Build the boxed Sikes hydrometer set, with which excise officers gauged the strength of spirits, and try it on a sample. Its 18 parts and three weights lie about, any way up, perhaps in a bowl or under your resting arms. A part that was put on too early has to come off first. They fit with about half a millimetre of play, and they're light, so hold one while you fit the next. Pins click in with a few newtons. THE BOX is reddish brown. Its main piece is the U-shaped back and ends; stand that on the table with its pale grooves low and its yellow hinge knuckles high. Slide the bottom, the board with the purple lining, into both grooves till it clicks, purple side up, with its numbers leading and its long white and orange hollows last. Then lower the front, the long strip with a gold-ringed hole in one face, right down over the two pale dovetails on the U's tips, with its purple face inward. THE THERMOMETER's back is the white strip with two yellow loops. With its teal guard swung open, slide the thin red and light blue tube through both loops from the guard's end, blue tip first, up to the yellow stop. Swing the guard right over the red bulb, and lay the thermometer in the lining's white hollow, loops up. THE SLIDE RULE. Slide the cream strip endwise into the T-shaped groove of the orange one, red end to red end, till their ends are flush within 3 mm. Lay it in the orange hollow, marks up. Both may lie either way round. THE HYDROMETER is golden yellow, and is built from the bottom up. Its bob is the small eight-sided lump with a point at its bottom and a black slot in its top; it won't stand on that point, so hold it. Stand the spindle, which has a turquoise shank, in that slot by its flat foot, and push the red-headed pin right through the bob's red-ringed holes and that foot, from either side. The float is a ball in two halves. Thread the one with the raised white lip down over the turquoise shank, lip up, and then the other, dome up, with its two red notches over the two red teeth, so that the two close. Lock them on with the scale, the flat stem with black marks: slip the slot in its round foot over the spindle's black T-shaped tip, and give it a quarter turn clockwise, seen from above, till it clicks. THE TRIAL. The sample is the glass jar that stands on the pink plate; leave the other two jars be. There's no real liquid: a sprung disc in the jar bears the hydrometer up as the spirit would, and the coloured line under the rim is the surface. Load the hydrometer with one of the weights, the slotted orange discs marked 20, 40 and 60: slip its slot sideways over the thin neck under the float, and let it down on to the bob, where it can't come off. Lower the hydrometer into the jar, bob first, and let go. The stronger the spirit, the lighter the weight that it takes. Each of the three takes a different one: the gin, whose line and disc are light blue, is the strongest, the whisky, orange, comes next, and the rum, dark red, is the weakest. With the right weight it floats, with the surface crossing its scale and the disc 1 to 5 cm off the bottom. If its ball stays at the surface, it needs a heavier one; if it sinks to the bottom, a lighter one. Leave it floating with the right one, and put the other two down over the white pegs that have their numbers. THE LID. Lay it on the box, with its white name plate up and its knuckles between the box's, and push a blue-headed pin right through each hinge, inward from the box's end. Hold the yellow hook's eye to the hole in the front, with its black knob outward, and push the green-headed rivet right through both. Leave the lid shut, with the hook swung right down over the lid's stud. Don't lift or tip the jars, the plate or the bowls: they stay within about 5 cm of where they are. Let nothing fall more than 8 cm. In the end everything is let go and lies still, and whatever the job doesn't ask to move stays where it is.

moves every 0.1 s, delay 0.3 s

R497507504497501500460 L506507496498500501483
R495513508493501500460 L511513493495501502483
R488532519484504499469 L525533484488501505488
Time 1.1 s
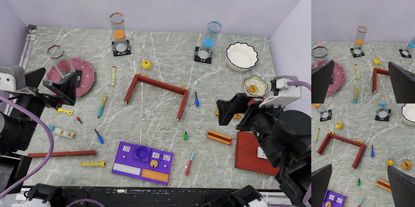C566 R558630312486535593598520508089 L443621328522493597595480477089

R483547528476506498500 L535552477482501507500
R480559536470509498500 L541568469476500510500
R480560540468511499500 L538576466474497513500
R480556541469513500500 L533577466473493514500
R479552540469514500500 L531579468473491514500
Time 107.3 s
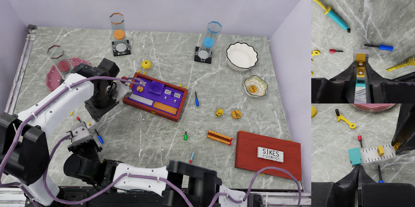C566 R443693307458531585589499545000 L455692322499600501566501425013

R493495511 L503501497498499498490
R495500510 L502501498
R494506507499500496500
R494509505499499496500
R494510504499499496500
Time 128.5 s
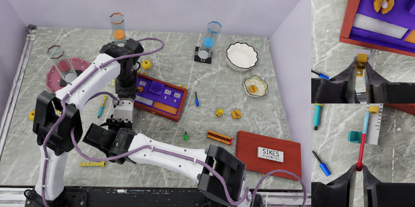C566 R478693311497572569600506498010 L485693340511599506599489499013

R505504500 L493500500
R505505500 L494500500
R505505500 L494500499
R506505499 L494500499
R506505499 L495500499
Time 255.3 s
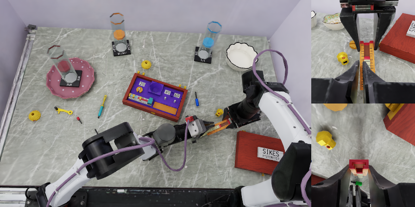C566 R578695318508600502532500405027 L562692316595489530531503405007

R499499503 L499504499
R498499503 L499502499
R498499502
R497499502
R497499502
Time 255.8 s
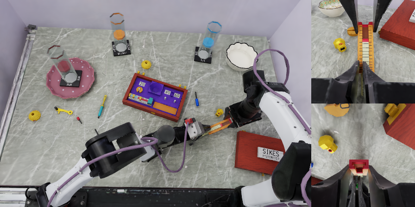C566 R579695319510599504531500405028 L561698315595494530530502405007

R497499502
R497499501
R497500500
R498501499
R498501499
R498501499
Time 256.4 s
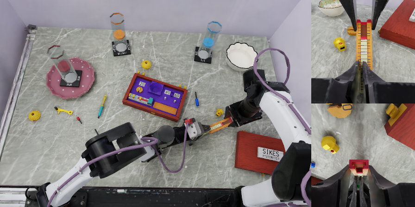C566 R579695320511599504531501405028 L561698315595494530530502405007

R498500499
hold
hold
R498500499
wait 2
L494497498
L487494495
L481495492496500509500
L480492492493499516500
L485489493490500524500
R503500500 L490488494489500529500
R506503500500500497490 L490494495487500534500
R507505500500500496490 L490500495486499537500
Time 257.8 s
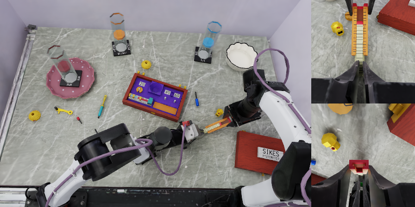C566 R577695320506600505531502405028 L554700311595511530530500405007

R508509500500500496490 L489504497487498534500
R507513499499500497490 L487508495488498532500
R508517500499500497490 L490513493492499523500
R509521498498500496490 L495513495495500515500
R509525496498500496490 L501512497498500507500
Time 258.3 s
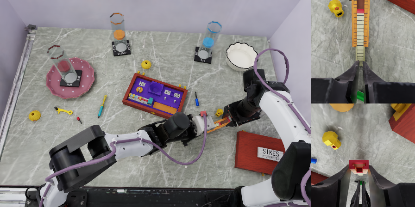C566 R577695320506600505531503405028 L551701312581552526531499405007

R509526495498499497490 L505510501
R509529495498499497490 L510502503
R509529495497499496490 L511497504503500497500
R509529495497498496490 L511497504503500497500
R508528495497498496490 L511497504503500497500
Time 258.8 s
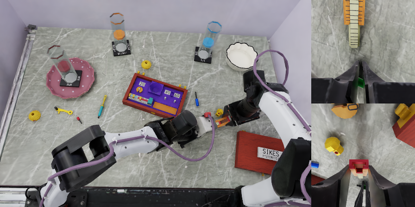C566 R578698321506600506529504404028 L547707309572565523531498405007

R509525494498498496490 L511497503503500497500
R508523494498498496490 L511497504503500497500
R508518493498498496490 L510497503502500498500
R507516493497497496490 L507497502
R507514493497498496490 L505497501
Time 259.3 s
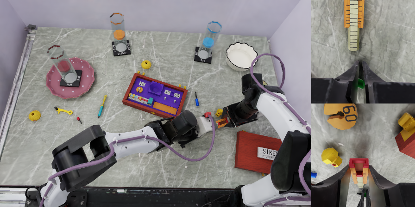C566 R579703322506600506529504404028 L548707310573564523531499405007

R507513493497498496490 L504497501
R507513492497498496490 L503497501
R507513492497498496490 L502497500
R507512492497498496490 L501497500
R506510492497498496490 L501497500
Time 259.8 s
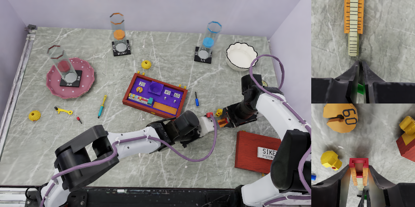C566 R579704322506600506529504404027 L549707310573564524531500405007

R505506492497498497490 L500497500
R505503492497498497490 L500497500
R504500494498499498490 L501497500
R503499496 L500498500
R502499496 L500498500
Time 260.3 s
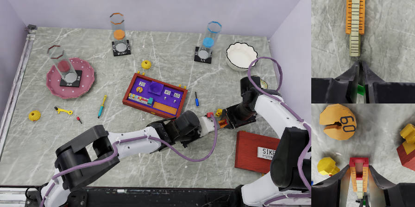C566 R580708322508600506530503405027 L549707310573564524531500405007

R502499496 L500498500
R502499497 L500498500
R502499497 L500498500
R502499497 L500498500
R501499497 L500498500
R501499497 L500498500
R501499497 L500498500
R501499498
R501499498 L500498500
R501499498
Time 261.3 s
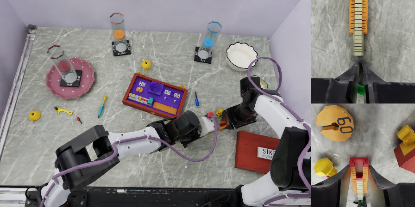C566 R581708321509599505531502405027 L549707310573564524531500405007

R501499498
R500499500
hold
R499499501
R499499502
R498499502
R498499502
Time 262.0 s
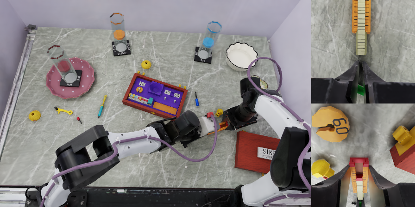C566 R581708320510599504531501405027 L549707310573564524531500405007

R498499502
R498499502 L501498500
R498499502 L502498501
R498499503 L503498502
R498499503 L504499502
R498499503 L507498503
R498499503 L509499504
R498499503 L513501505
R498499502 L515505505
R498499502 L516510504
R498499502 L515517503
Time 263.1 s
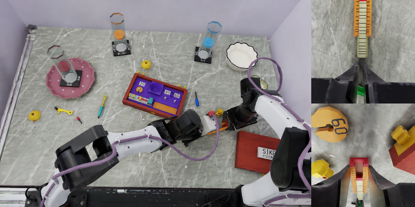C566 R581708320510599504531501405027 L551704311574562524531500405007

R499499502 L513520502498500503500
R499499502 L513520503498500503500
R499499502 L511518503498499503500
R498499502 L510517503498499503500
R495499501500499501490 L508514501499499501500
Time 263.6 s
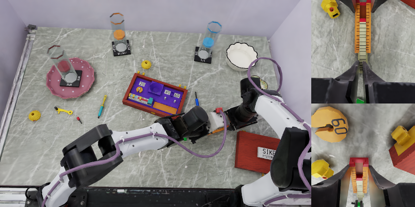C566 R581708320510599504531501405027 L558702313575561524531500405007

R493499499499499502490 L507512501
R492499497499499503490 L506510501500499499500
R491499496498499504490 L508508502
R491499496498499504490 L507509502500499499500
R491499496498499504490 L507509502
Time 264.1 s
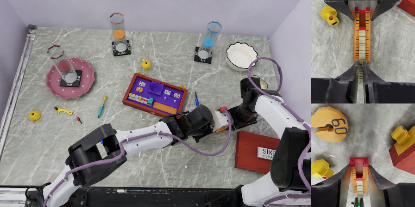C566 R581708320510599504531501405027 L560701314576560524530500405007

R492499497498499504490 L506511502
R495499499499499502490 L503514502
R498499501500500501490 L501516502499498501500
R502499503501501499490 L498517503499498502500
R505499505 L496516503498498503500
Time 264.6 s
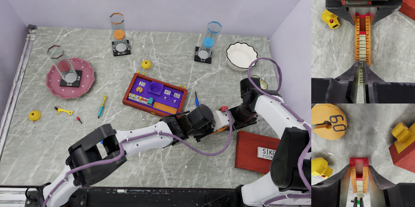C566 R580708319507600503531500405027 L561701314576560524530500405007

R505499505 L496515503498498502500
R505499505 L496515503498498502500
R504499505 L496515503498498502500
R504499505 L496515503499498502500
R503499505 L496515503498498502500
R503499505 L497514502499498502500
R502499505 L496513501499498502500
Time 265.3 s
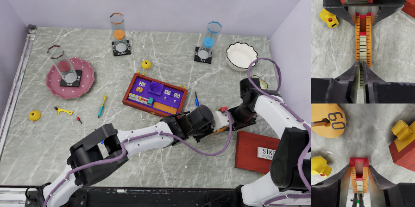C566 R580708319507600503531500405028 L561702314576561524530500405007

R501499504 L496512500499499503500
R500499504 L495511500498499503500
R499499503 L494511498498499504500
R498499503 L495510497498500504500
R498499502 L495510497498500504500
